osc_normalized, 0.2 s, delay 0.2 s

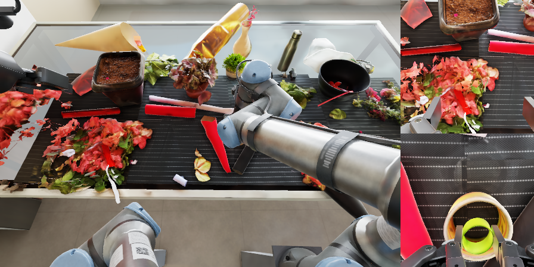R 493 -132 66, 1 0 -100, 0 -100 0, 34. L 378 366 411, 48 -2 -88, 2 -100 3, 88. Camera 74 9 744, 50 2 -86, 3 -100 -1

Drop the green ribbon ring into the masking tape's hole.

[0.002, 0.002, -0.049, 0.000, 0.000, 0.000, 0.48, 0.000, 0.000, 0.000, 0.000, 0.000, 0.000, -1.00]
